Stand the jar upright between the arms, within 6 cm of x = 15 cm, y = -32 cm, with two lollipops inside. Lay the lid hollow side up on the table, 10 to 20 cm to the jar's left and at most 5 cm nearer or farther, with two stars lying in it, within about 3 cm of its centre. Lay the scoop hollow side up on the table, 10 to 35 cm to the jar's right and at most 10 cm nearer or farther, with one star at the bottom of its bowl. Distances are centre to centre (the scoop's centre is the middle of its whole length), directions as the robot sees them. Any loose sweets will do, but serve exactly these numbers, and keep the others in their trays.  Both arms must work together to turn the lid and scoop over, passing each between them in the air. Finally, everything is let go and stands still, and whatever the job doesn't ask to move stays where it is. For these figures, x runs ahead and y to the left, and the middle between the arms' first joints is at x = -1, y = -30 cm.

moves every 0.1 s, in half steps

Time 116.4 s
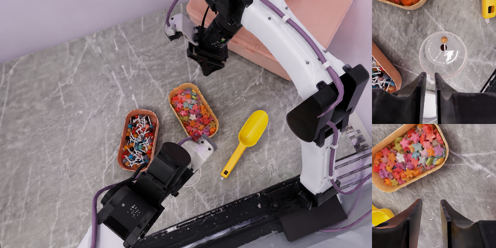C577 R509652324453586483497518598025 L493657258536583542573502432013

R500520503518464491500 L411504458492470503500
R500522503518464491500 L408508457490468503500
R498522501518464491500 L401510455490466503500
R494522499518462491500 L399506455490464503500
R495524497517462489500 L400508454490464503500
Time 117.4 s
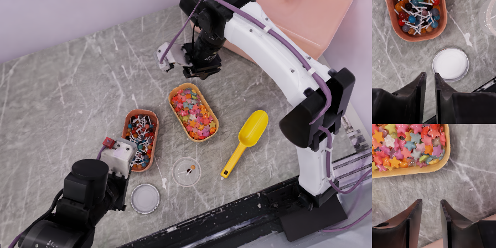C577 R506657322466592483460502591025 L458654250516586549596498471013

R492532503521462491500 L407516449485468504500
R492526506522462493500 L411518448484470502500
R492520509523462494500 L414520445484472502500
R491516507523462494500 L416518444484476502500
R492514506525464496500 L423518446484478500500
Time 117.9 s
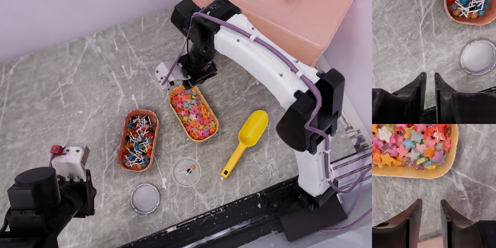C577 R504664321473595485442497581025 L438653244501588548600499499013

R491510505525462496500 L425516447484480500500
R492506506525462496500 L427514448486480498500
R489496509529462498500 L430510453488480497500
R489492509529462498500 L430506456490480497500
R491494507529462498500 L429502461490482497500
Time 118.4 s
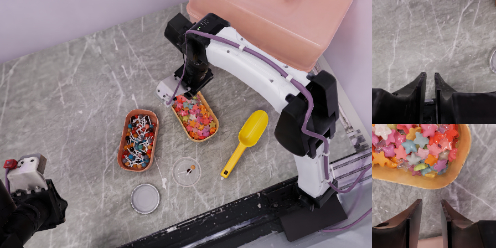C577 R503669320480597487428494569025 L422654237492591541598500521013

R489490509527462499500 L431500467492482496500
R487492510527464499500 L436498474493484498500
R486492508526466500500 L447500478495488497500
R485490507526468500500 L461498482495492497500
R487486505523474500500 L472498487498496497500
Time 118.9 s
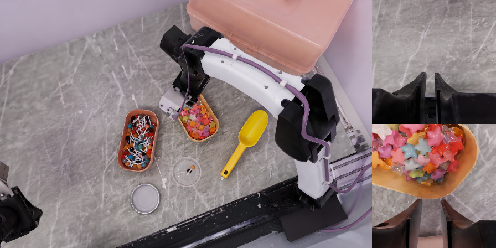C577 R501674319484598493415490551025 L406653232484592535592501539013

R483486508521476501500 L483498491498500497500
R482486506520480502500 L488500491498502497500
R482488504517482502500 L492500493498502497500
R486490501516484500500 L493500495
R484488502514488502500 L502500496
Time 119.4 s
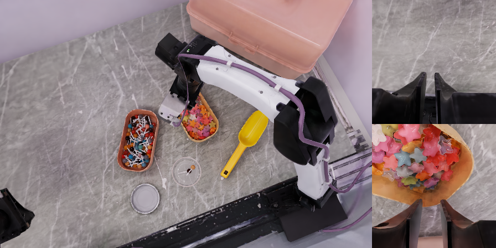C577 R498676318484599497410487542025 L402653230483593533590501543013

R486490501513490500500 L506500498
R486490501511492501500 L509500498500506497500
R490492500510494500500 L510502500500506497500
R494492502507494499500 L510502500500506497500
R500492503507496499500 L510502500500506497500
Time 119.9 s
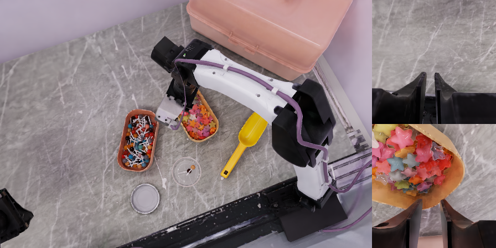C577 R496676318483599499409485540025 L402653230483593533590501543013

R502492503506496498500 L509502498500506497500
R504492505506496498500 L509502498
R502492503506496498500 L506500498
R502492503504498499500 L504500499
R501492502 L503500498
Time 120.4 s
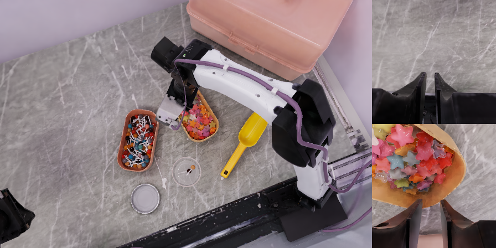C577 R496676318484599500409486538025 L403653230485593534591500540013

R500492500
R500492500
R499492498
R498492501
R498492501
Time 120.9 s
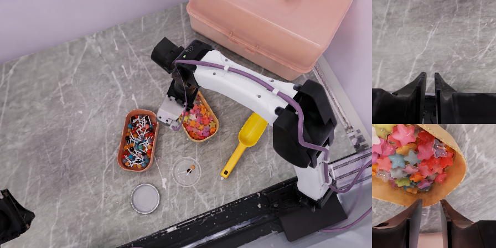C577 R496675318485599501409485538025 L403653230485593534591500540013

R498496501
hold
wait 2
R501504502502500503500
R501508504503500508500
R504518505506500511500
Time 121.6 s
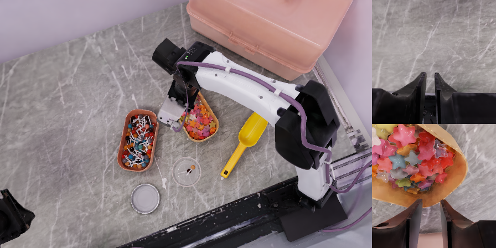C577 R496675318484599502409484538025 L403653230485593534591500540013

R503522508505500513500
R496518508504500512500
R493516511502500509500
R491514512499500506500
R498520507
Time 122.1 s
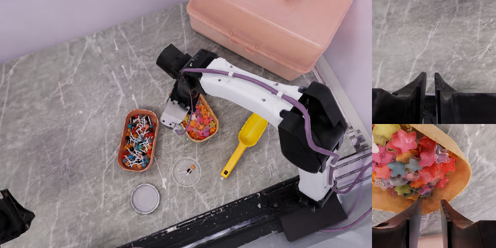C577 R496678318480598505409479536025 L403653230485593534591500540013

R502526503494502499500
R504532499493502498500
R507536499492502496500
R507536499492502496500
R507536499492502496500
R507536499492502496500
R507536499492502496500
R508534497492502496500
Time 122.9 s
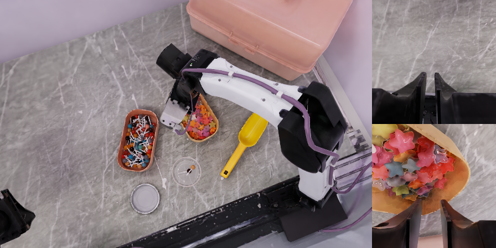C577 R496678318479598505409479536025 L403653230485593534591500540013

R508534497492502496500
R506532498493502495500
R506520498
R499494498
R499494498
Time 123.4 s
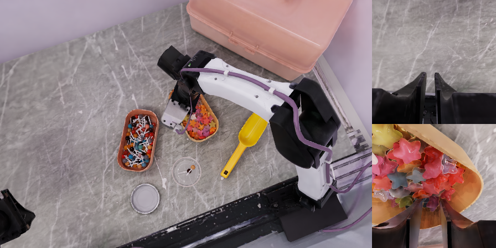C577 R497683318481598502409482538025 L403653230485593534591500540013

R499494498
R499494498
R499494498
R499494498
R499494498
R499494498
R499494498
R499494498
R499494498500500500494
R499494498500500500494
R499494498500500500488
R496494498501500502489
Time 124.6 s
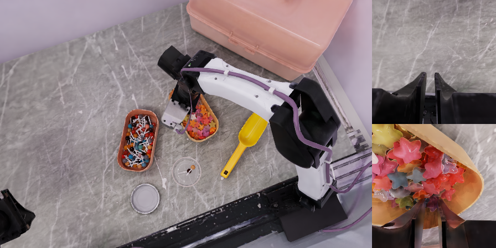C577 R497683318481598502409482538015 L403653230485593534591500540013

R499494498500500500490
R500494497500500500493
R500494497500500500495
R500494497500500500495
R499486498501500502504
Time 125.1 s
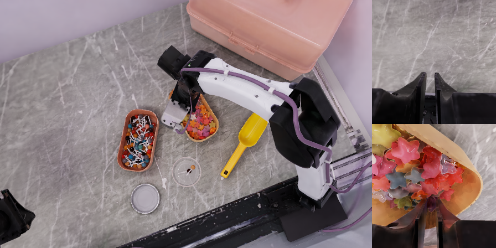C577 R497683318481598502409482538013 L403653230485593534591500540013

R497476500502498503500
R496468501505498506500
R492460503506500508500
R494460502506500508500
R494462502506500508500
R494462502506500508500
R494462502505500506500
R494462502505498506500
R494460502505498506500
R492462503506500508500
R492470503505500506500
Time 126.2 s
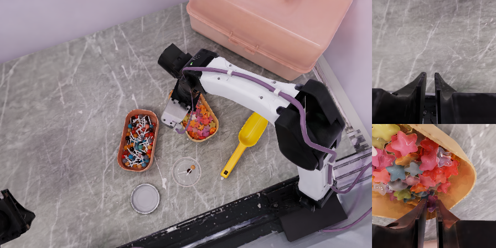C577 R497679319479598504410479537013 L403653230485593534591500540013

R496484501
R500502500
R500510500
R500510500
R500510500
R500510500
R500508500
R500508500
R500508500
R500508500
R500508500
R500500500
R498492501501500502500
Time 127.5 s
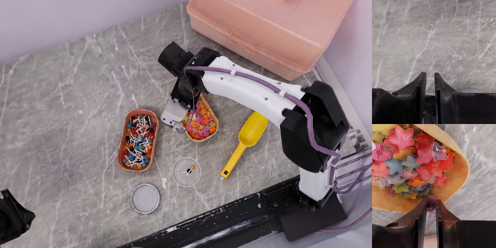C577 R496678319478597504410478537013 L403653230485593534591500540013

R498474497504500505500
R494458492506500508500
R491444469505500509500
R488428446503502510500
R486430417499502508500
